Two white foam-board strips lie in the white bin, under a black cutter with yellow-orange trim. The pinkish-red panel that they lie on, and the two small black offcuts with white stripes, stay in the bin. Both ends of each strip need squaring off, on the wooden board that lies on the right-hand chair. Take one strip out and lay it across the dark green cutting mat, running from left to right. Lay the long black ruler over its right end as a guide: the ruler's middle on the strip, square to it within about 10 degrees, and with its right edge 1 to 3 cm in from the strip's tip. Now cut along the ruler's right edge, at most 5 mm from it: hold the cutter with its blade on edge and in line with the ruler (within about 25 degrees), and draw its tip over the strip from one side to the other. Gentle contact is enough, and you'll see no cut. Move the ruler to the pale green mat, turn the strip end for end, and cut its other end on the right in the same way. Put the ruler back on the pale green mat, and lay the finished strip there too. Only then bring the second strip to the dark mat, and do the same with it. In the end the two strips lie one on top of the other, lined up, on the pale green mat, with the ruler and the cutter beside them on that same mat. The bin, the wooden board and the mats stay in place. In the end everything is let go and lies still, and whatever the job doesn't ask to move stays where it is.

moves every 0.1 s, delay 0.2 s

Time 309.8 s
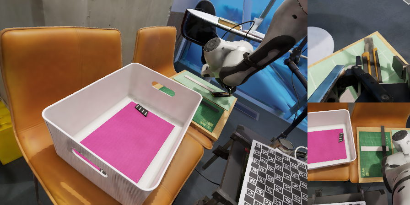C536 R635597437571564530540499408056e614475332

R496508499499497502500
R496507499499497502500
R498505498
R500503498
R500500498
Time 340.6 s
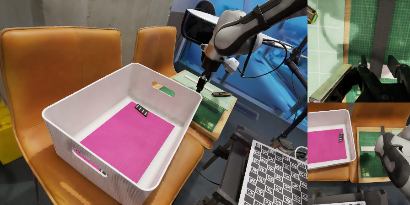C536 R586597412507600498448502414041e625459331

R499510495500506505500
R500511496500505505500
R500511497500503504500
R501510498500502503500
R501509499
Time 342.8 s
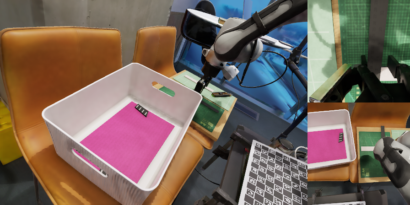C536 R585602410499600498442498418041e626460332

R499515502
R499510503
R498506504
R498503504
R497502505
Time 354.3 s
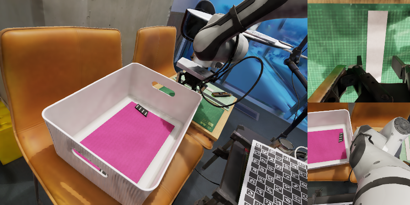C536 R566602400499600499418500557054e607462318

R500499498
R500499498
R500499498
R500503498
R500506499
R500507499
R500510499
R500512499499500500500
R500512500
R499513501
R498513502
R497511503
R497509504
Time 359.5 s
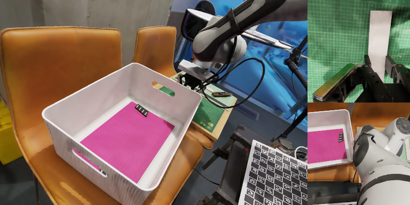C536 R568603403500600498412501547030e608464321

R520469530500472501490
R518475532500472501490
R517479534500472502490
R517481537501472502490
R517484539501472501490
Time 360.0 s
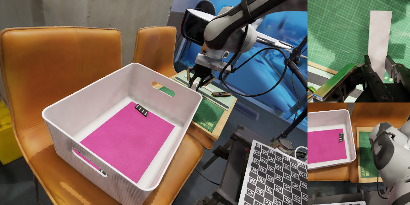C536 R578595412500600497401500516030e615461325

R518487541501472501490
R517488542502471501490
R517489543502471501490
R517488543502471500490
R517488543502472500490
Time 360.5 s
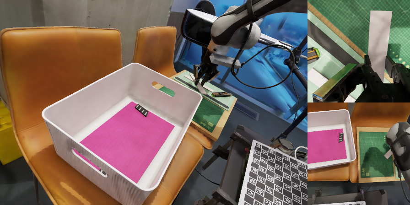C536 R587594424499600496402498481030e622464332

R517487544502472500490
R516488544502472500490
R517489545502472500490
R516491544502472500490
R514493541502474500490
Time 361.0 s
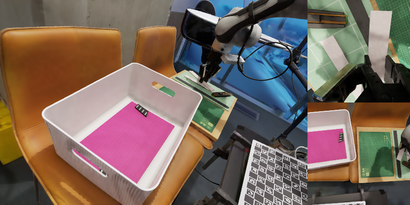C536 R596594437499600496414497449030e628471339

R509493534502479500490
R504496528502483500490
R501498524503485500490
R499498521503487500490
R498497519503488499490
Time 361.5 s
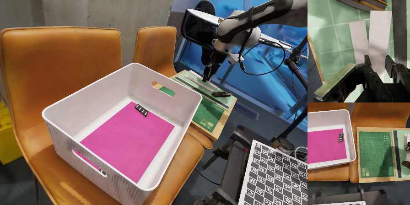C536 R603597446499600495432496427030e633480344

R498495517502490499490
R497494515502493499490
R497493514503495499490
R497494513503497499490
R497493512503498499490
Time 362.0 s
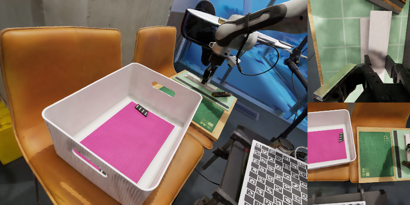C536 R604601448499600495441495420030e634486346

R496490512503498499490
R496487512503498499490
R495485512503498499490
R495484511503499499490
R496484511503499499490
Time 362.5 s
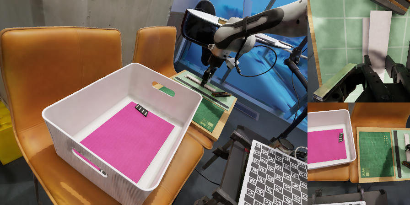C536 R604604449499600495442495419030e634488346

R497486508
R498490504
R500494501
R500497498
R500499498
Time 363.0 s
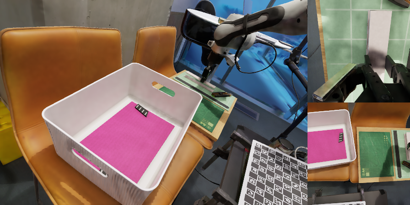C536 R603601452500600498444498417030e634489346

R500499497
R500499498
R500499498
R501499498
R501499498
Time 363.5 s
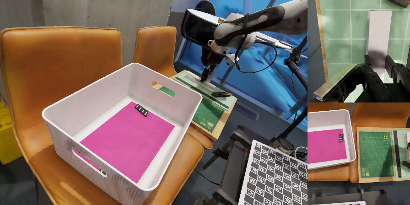C536 R603600452500600498443498418030e634488346

R501499498
R501500498
R501500498
R501501498
hold
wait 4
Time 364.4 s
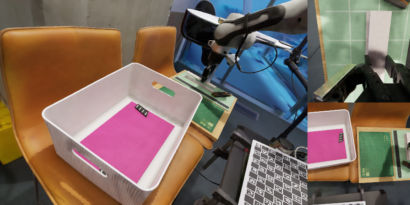C536 R603600451500600497443498418030e634488346

hold
R500504501501499500490
R500508501
R500509502501498501490
R499510503
R499512504
R498512505502498501490
R498513506502498501490
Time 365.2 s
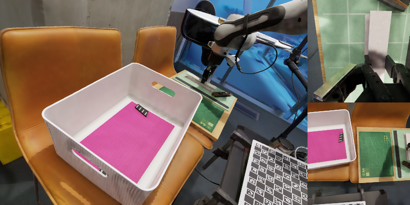C536 R604601450500600496443497418030e634488346

R498515507502498501490
R498513507502498501490
R498511508503498501490
R498509509503498501490
R498508509503498501490
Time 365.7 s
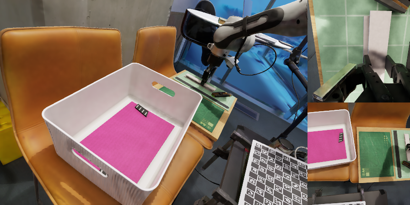C536 R604603449501600496443497418030e634488346

R498507508502498501490
R498507508502498501490
R498507507
R498505507
R498503506
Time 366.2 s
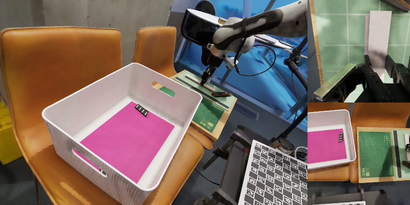C536 R604604450500600497443498418030e634489347

R499500505
R499499503
hold
hold
R500499497
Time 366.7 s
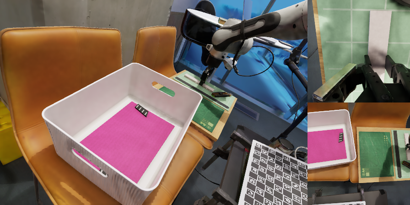C536 R603606452500600499444499417030e634492347

R500500497
R500500497
R501500497
R501499497
R501499497
R501499497
R500499498
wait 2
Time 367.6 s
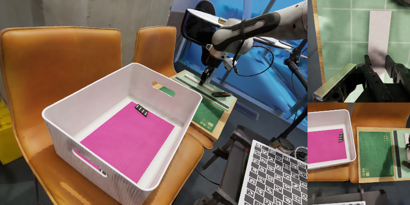C536 R603606452500600498444499417030e634492347

R500499499500500500514
R500499499500500500512
R500499499500500500512
R500499499500500500506
hold
hold
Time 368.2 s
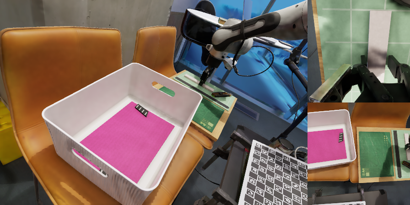C536 R603606452500600498444498417042e634492347

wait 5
R500491499
R500483499
R502466498500500500540
R504451496500500500540
R507441492499500500540
R510436489499500499532
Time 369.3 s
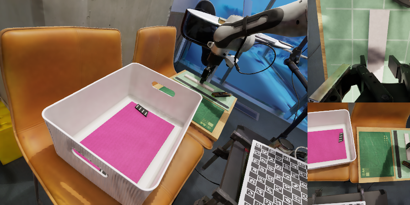C536 R603601452499600499444499417048e635488346

R512441487499500499522
R513449487499500499513
R512461488
R510471490
R508484493
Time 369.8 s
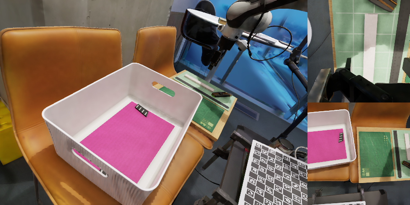C536 R605578451499600499444499417084e636472342

R506493496
R504499498
R504502500
R503502501
R503501502
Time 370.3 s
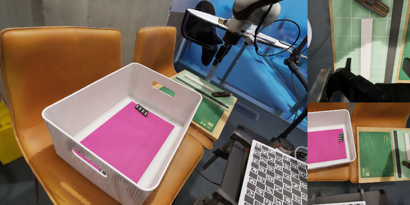C536 R607573448499600498444498417084e637466340

R502500503
R502500503
R501500502
R500500502
R499500502
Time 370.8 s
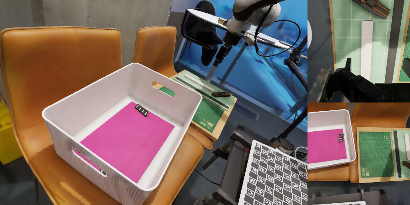C536 R608573448499600498444498417084e637466340

R499500502
R500500502
R500500502
R501500502
R500500502
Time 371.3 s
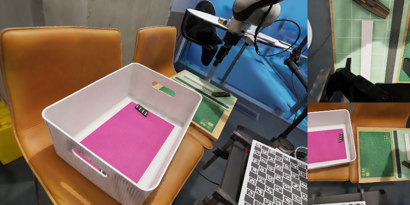C536 R607573448499600498444498417084e637466340

R500500502
R500500502
R500500502
hold
hold
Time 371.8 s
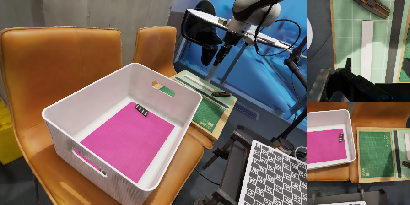C536 R608573449500600498444498417084e637466340

hold
hold
hold
hold
hold
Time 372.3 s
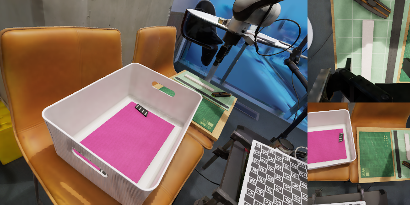C536 R608573449500600499444499417084e637466340

done
